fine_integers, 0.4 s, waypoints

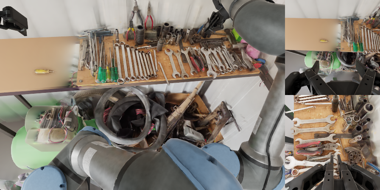R 685 -505 158, 5 36 -93, 99 -10 2, 11. L 372 311 428, 49 0 -87, 2 -100 1, 88. Camera -60 34 757, 51 -15 -85, -16 -98 7
68549,-50475,15793,-21302,-19292,-4174,1060,37215,31123,42837,30344,399,7902,8760

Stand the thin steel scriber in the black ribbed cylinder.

74229,-53497,6131,-18563,-21703,-3314,1038,37215,31124,42838,30344,399,7902,8760
